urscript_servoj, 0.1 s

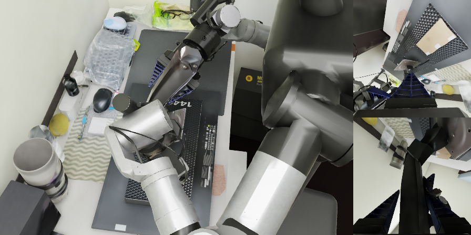R joints -6 -19 11 -125 -73 59 18, 333 40 258, 37 88 -30, -89 24 -39, 68. L joints -26 61 -17 -123 87 83 -98, 289 144 189, -4 -46 -89, 64 66 -38, 0. Camera 101 636 993, 18 -58 -80, -95 -30 0
servoj([-0.1062, -0.3321, 0.2006, -2.1839, -1.2703, 1.0372, 0.3133]) # right
rq_move(88) # right
servoj([-0.4453, 1.0720, -0.2941, -2.1526, 1.5206, 1.4399, -1.7102]) # left
rq_move(255) # left

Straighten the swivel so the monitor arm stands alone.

servoj([-0.0889, -0.3101, 0.2164, -2.1877, -1.2631, 1.0221, 0.3245]) # right
rq_move(189) # right
rq_move(254) # left
